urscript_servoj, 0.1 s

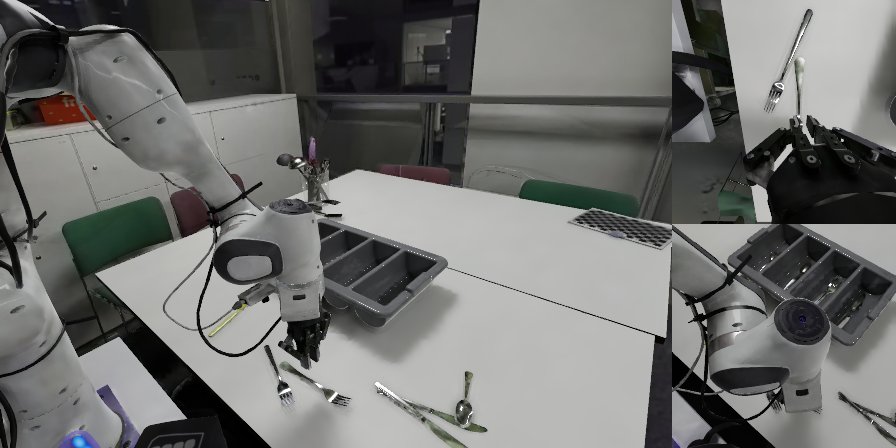R joints -2 9 -25 -150 12 158 50, 377 -217 85, 0 0 -100, 100 4 0, 20. Camera 35 -645 639, 66 63 -42, 67 -74 -6
servoj([-0.0418, 0.1616, -0.4372, -2.6145, 0.2159, 2.7580, 0.8649])
rq_move(198)

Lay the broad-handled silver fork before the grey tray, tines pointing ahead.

servoj([-0.0531, 0.2203, -0.3908, -2.6072, 0.2938, 2.8039, 0.8113])
rq_move(156)
